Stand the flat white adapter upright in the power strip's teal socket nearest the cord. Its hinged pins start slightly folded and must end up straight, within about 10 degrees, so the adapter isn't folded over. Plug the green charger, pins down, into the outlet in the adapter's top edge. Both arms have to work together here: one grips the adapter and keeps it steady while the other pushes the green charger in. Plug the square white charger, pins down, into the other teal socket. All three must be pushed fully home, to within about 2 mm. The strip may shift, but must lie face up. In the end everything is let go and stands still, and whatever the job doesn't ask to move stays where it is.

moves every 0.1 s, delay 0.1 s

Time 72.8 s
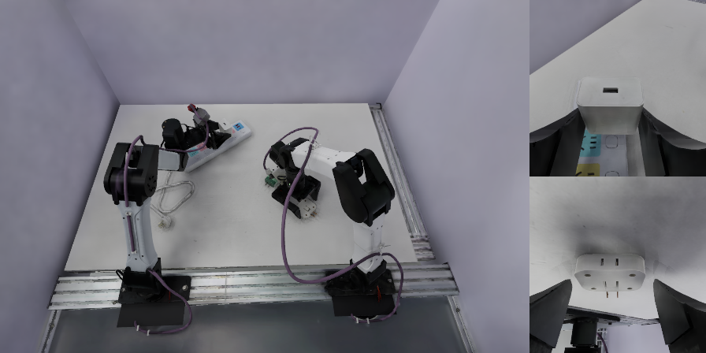C560 R538710343514598487567500575087 L467689411581501558558500419054

R504508494 L489517505499496500490
R504507494 L490516505498497500490
R502504497 L494513503498498500490
R501501499 L498507501
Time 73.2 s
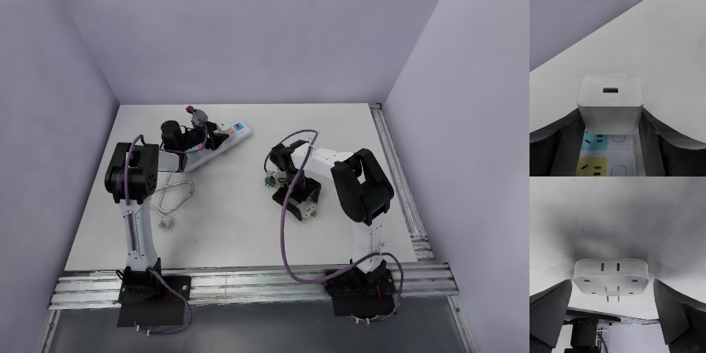C560 R539712342515598485567501574087 L464692412580502560560500420054

hold
L502498499
L502499499
L502499499
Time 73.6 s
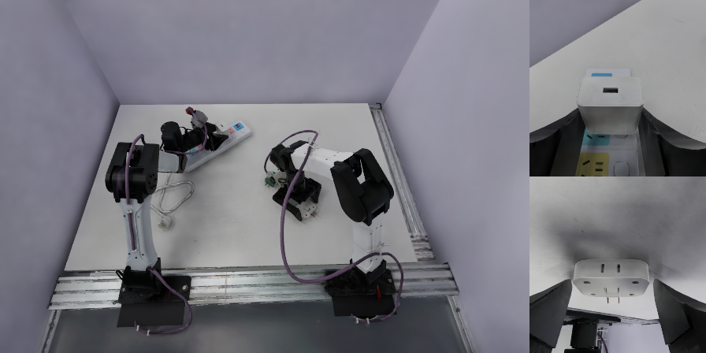C560 R539712341515598485567501574087 L464693413579502561561499421054

hold
hold
R500500500500500499460 L500502500501500502490
R500500500500500499460 L499505500501500504490
R500500500500500500460 L498508500502500506490
